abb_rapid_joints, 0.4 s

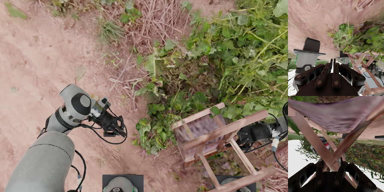R joints -16 28 -11 -137 50 80 1, 299 -219 269, -27 96 -8, -95 -27 -13, 56. L joints 13 28 3 -126 -26 93 -12, 314 272 218, -63 -62 -46, 70 -71 0, 7. Camera 487 145 1055, 3 3 -100, -1 -100 -3
T_ROB_R: MoveAbsJ [-15.7,28.3,-10.8,-136.9,50.5,80.3,0.7], vmax, fine, tool0;
T_ROB_R: g_MoveTo 56.0;
T_ROB_L: MoveAbsJ [13.4,27.7,2.6,-125.6,-25.6,92.6,-11.9], vmax, fine, tool0;
T_ROB_L: g_MoveTo 7.4;

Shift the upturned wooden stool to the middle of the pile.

T_ROB_R: MoveAbsJ [-15.3,20.7,-11.3,-141.4,50.4,79.0,3.8], vmax, fine, tool0;
T_ROB_R: g_MoveTo 15.7;
T_ROB_L: g_MoveTo 7.9;
